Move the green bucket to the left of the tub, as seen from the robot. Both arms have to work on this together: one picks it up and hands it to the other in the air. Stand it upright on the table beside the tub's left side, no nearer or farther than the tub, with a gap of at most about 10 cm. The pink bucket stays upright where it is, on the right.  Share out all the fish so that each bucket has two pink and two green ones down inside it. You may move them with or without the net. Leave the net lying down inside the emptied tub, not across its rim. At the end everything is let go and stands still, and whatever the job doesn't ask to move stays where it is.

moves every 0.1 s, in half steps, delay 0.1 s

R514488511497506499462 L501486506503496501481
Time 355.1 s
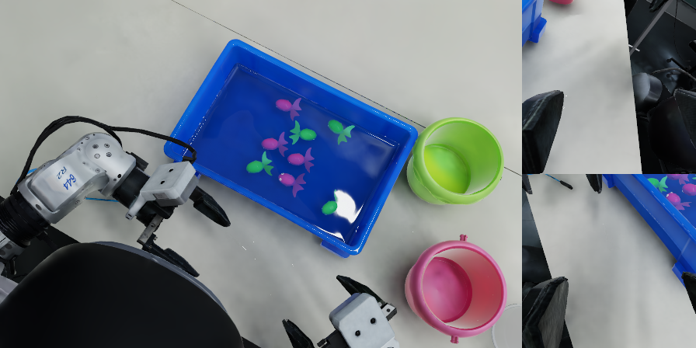C575 R515657253445555563580514558080e532622181 L486661267576531443458456420080e419636260

R528476522496510497462 L503474512505492502481
R549476537494516496476 L504460518508488503471
R561482544493520495495 L504454522509486505480
R569490547490522494500 L505458533512482506489
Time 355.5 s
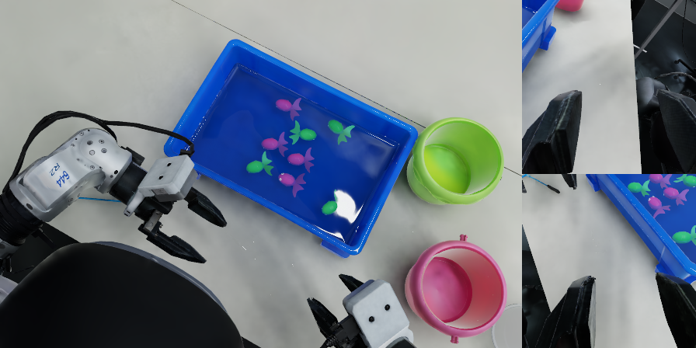C575 R520654257450558564583513554043e535623184 L487657270578534448463459417050e418635261

R571496546488524494500 L507464541512480506500
R573498545488526494500 L507470548514480506500
R573498545489526496500 L508474549514478506500
R572498543488524494500 L507476552515478508500
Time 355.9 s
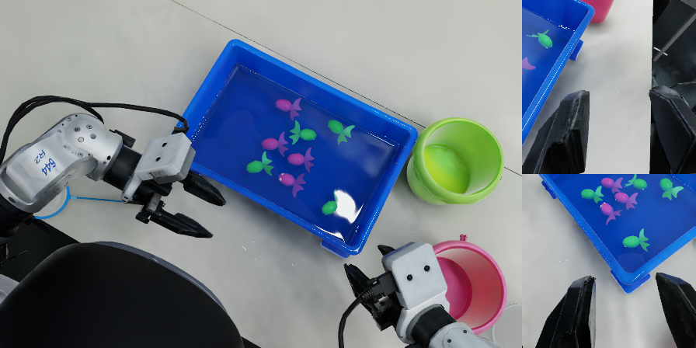C575 R532652266460563567590512542043e542625193 L488651277582540460474465410043e418634264

R573498545488524494500 L508478554514478506500
R572500543488524494500 L505478553515478508500
R574498544488524494500 L505480553515476508500
R576500543488524494500 L505478553515478508500
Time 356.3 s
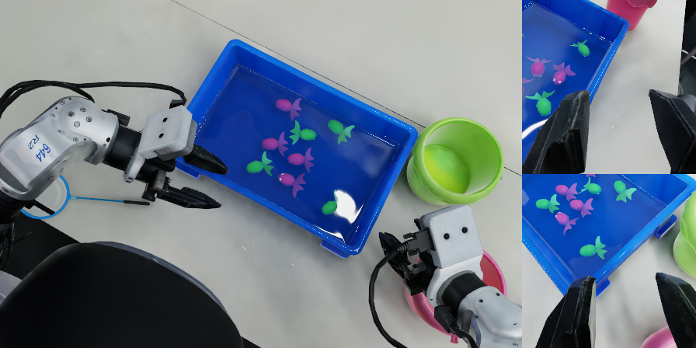C575 R543652274470568568595511530043e547624203 L490647286585547475487472405043e419633268

R580500546489526492500 L506478555514478506500
R581504543489526492500 L505478553512476507500
R582500545490526489500 L504480554514476506500
R582502545490526489500 L504478554514476506500
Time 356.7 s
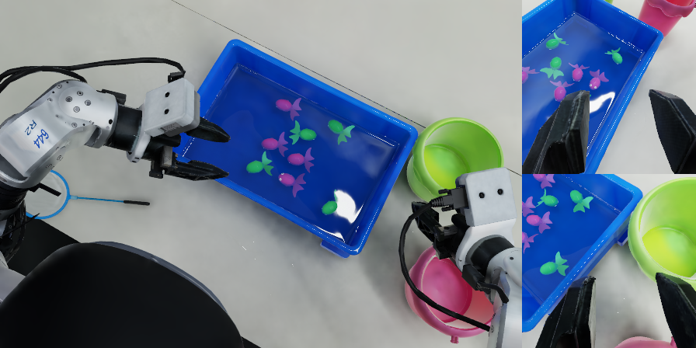C575 R554652283480572566598510518043e551622214 L492644295585552491501481402043e422632272

R582500547491526491500 L504478556515476508500
R578500542491524491500 L505478551515478508500
R568498536494522492500 L502484546512480507500
R553496528495516494500 L500488538509482505500
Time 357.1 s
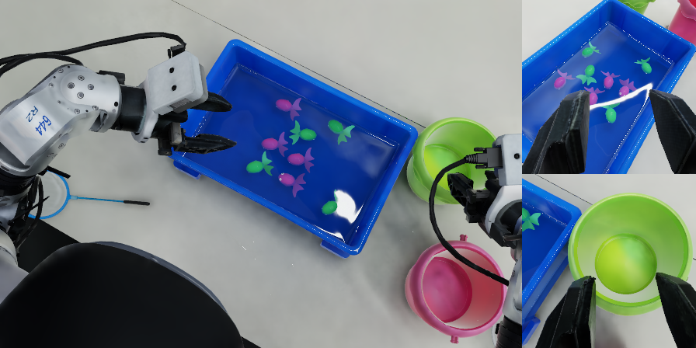C575 R566653291493577564600506503043e552619224 L493640303583555505513489401043e426631277

R535494517498510496500 L500494527506488504500
R530490517500508496500 L498494523506490504500e496486511
R527486520500506496500 L498492523506490504500e494484512
R526482523502506495500 L501488520505492502500
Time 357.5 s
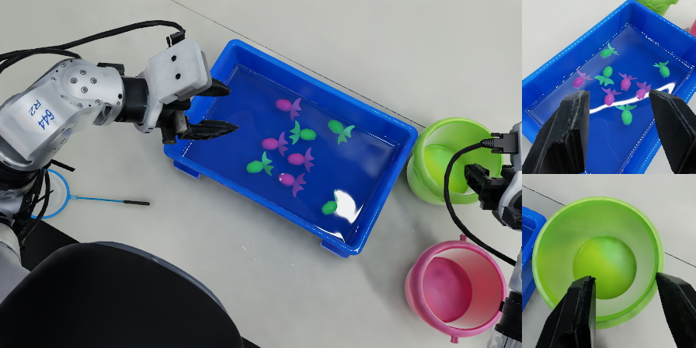C575 R572654293499579561600504497043e552617229 L493639307581557513520494402043e427630279

R524484517503506496500 L503490516504494500500
R521486516501506497500 L500492518504494503500
R520482519503504496500 L500492518504494503500
R519484517503504496500 L500492518504492503500
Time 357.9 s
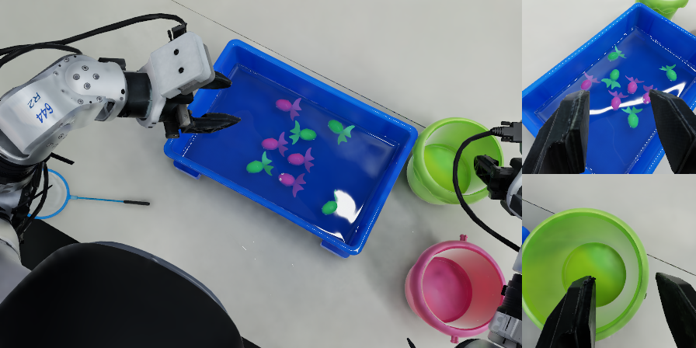C575 R575654295502580560600503493043e551615233 L494638309580557517523496403043e428629280

R519484516503504496500 L497494517503492501500
R513482514 L497494512e494490505
R508482512 L498494510e493490503
R505480511 L501494506
